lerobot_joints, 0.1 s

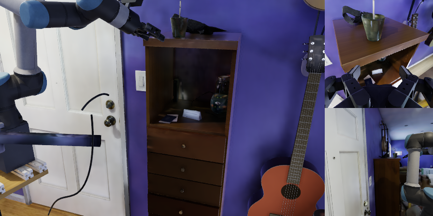R joints -276 -76 90 -124 -30 -69, 651 282 401, 26 84 -47, 96 -28 3, 85. Camera 1214 -542 493, -51 79 -35, 84 54 0
{"j1.pos": -275.8, "j2.pos": -75.9, "j3.pos": 90.0, "j4.pos": -123.7, "j5.pos": -30.3, "j6.pos": -69.2, "grip.pos": 100}

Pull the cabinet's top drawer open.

{"j1.pos": -277.5, "j2.pos": -73.6, "j3.pos": 96.5, "j4.pos": -133.3, "j5.pos": -33.3, "j6.pos": -81.8, "grip.pos": 100}
